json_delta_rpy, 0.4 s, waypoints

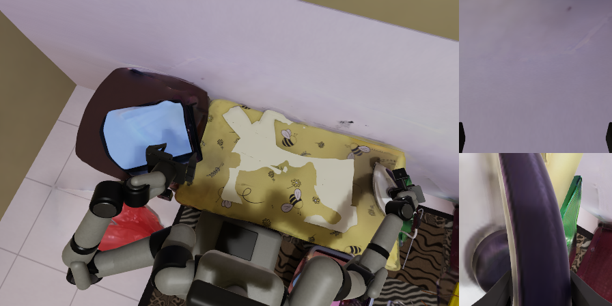R 496 -561 110, 44 -27 -86, 44 -77 47, 32. L 275 264 465, 78 4 -62, -3 100 2, 89. Camera 119 58 1181, 27 9 -96, 33 -94 0

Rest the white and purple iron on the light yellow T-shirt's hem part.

{"right": {"position": {"x": -2.6, "y": 24.7, "z": 48.7}, "rotation": {"roll": -1.7, "pitch": -1.4, "yaw": 4.1}, "grip": 0.00}}
